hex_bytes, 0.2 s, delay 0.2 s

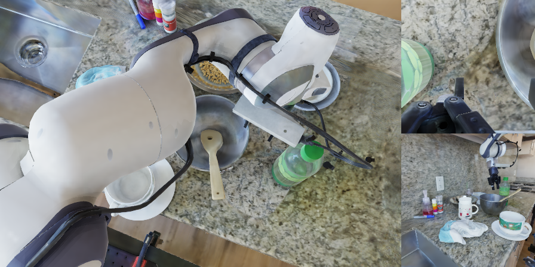R 136 809 246, -13 96 -23, -85 0 53, 59. Camera 1145, 0 96 28, 100 0 0

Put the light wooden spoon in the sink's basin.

93B8AA80D8958A568D58B
